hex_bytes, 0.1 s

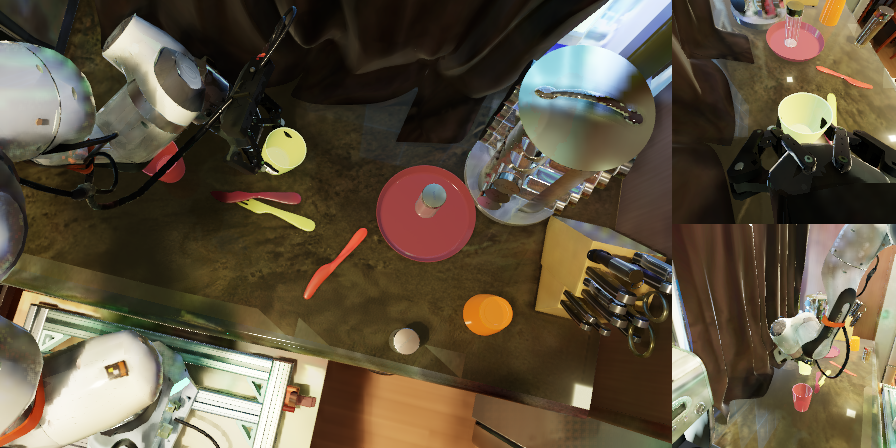R -101 961 331, 59 77 -25, -32 -5 -95, 70. Camera 1024, 0 98 20, 100 0 0

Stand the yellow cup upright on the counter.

7EE7FF81280B8757E1A9E
